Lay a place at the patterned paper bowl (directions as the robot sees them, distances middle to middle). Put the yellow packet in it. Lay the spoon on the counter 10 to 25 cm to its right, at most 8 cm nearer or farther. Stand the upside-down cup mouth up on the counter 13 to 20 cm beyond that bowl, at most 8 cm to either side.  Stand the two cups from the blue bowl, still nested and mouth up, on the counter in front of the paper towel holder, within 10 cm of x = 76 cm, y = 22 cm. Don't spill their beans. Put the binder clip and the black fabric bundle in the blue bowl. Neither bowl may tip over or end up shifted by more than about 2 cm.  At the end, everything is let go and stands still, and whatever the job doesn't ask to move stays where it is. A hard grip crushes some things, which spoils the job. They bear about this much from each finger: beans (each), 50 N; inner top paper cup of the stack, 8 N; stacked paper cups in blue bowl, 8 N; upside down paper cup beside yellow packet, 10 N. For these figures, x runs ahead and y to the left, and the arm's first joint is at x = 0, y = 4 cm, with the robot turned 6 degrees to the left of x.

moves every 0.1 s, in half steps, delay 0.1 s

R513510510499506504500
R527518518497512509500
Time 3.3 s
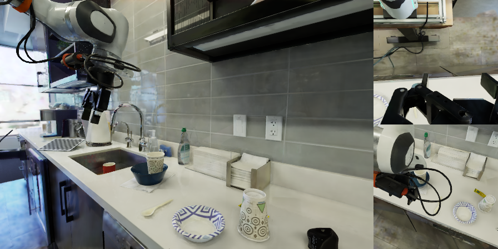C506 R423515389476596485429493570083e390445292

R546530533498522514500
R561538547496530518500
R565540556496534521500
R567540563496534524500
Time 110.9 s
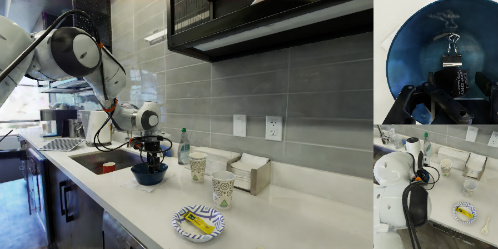C506 R457585464500600500455500589068e422471361

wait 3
R501478501
R501458501
R500430500
R497412497
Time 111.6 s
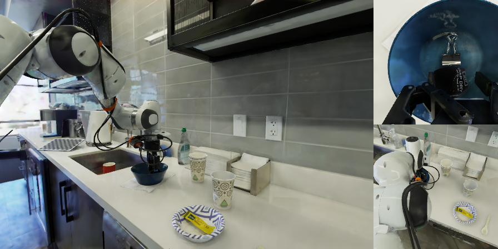C506 R458583465500600501455500589068e421470360

R488406489
R481406482
R467416471
R457426459
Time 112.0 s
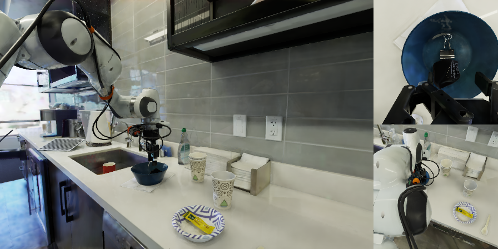C506 R456569464500600501455499589068e420464355

R446436449
R442438442
R439438439
R440438438
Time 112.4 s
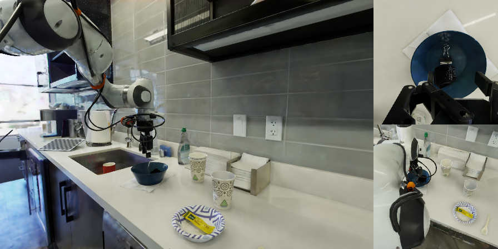C506 R450559459500600501455499589068e416458348

R446442440497500500515
R452448446497500500515
R468466461497500500513
R481482474
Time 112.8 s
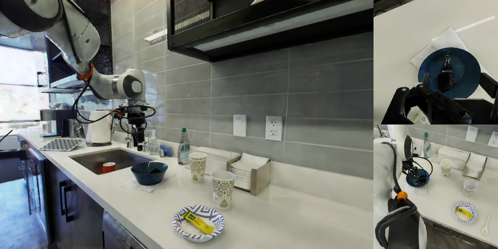C506 R442550452500600501454499589082e413453339

R490494485
R494502492
R496502496
hold
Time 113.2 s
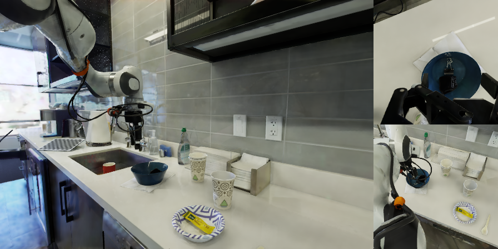C506 R441549450500600501454499589083e412451336

hold
hold
R500496503
R503496503
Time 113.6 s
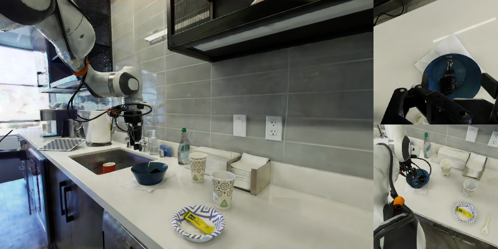C506 R440549449500600500454500589083e412451336

R504496504
R504496504
R502498504
R500500506
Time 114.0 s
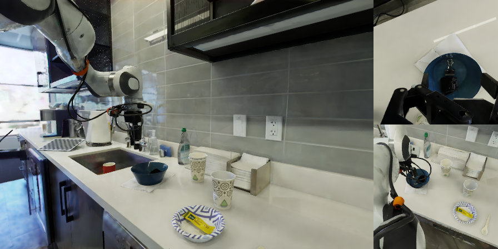C506 R441549449500600500455500589083e411451336

R499502504
hold
R500504503
R500504503
R500504503
R500504503
R500502503
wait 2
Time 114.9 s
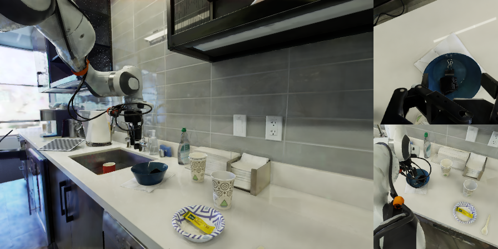C506 R441549449500600500455500589083e411451337

hold
hold
hold
hold
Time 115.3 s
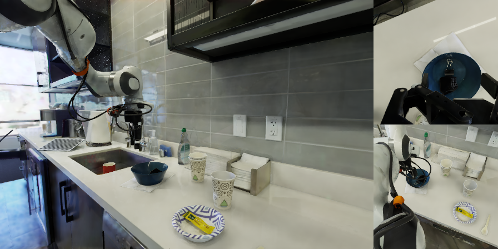C506 R441549450500600500455500589083e412451337

hold
hold
hold
hold
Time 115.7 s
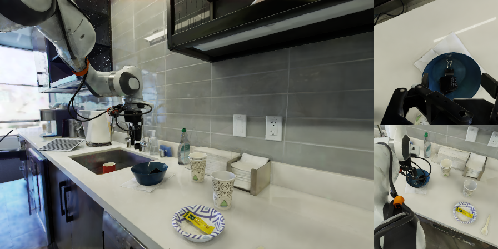C506 R441549450500600500455500589083e412451337

done
